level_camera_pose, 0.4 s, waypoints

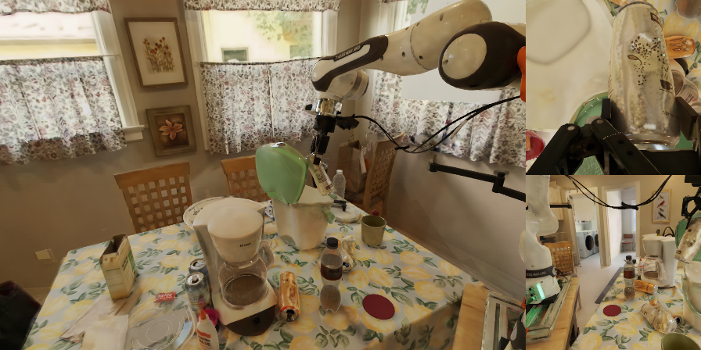R 165 313 877, -30 92 -25, 4 -25 -97, 60. Camera 687, -3 37 93, 100 7 0
R541578469470592475504475403060

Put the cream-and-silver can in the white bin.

R539579476469592476514480403060
